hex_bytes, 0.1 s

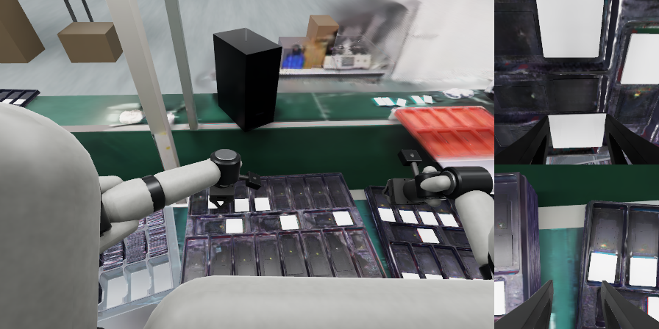R 433 566 425, -1 85 52, 100 1 0, 41. L -68 608 430, -10 100 -1, 8 0 -100, 47. Base. Camera 656, 1 73 69, 100 -2 0

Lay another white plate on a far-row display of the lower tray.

80080080080080080088D8257F480980080080085C800800800
